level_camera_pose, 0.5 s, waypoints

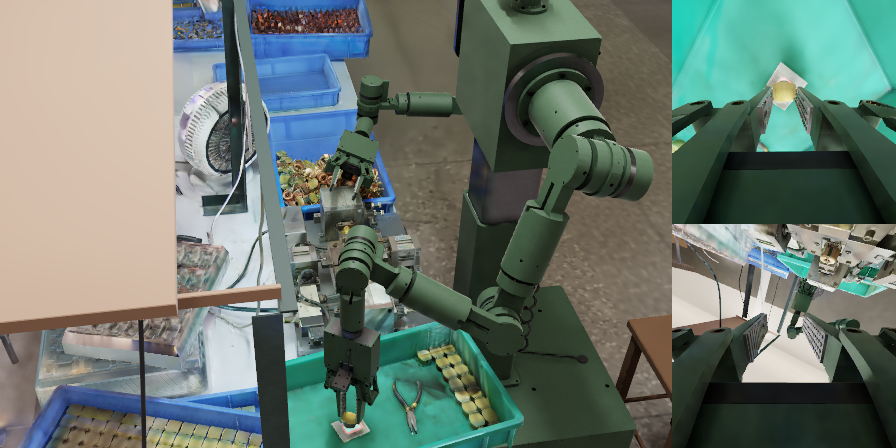R 18 1132 1555, -18 -6 -98, 93 32 -19, 44. L 29 1294 1060, 0 100 0, -90 0 44, 29. Camera 1346, 0 62 78, 100 0 0
R505783639482494402593532481044 L507823515500600500410500544029

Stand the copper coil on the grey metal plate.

R505783639482494402593532481046 L507825515500600500410500544048
